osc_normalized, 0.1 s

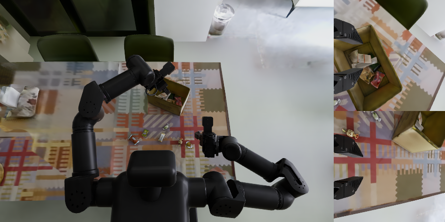R 288 -273 141, 42 -6 -90, -2 -100 5, 48. L 561 -47 192, 30 -14 -94, -76 -63 -15, 60. Camera 30 -44 1237, 34 -2 -94, -2 -100 1

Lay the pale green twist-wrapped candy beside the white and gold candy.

[0.000, 0.000, 0.000, 0.000, 0.000, 0.000, 0.09, -0.120, -0.005, 0.006, 0.021, 0.033, 0.027, -0.13]
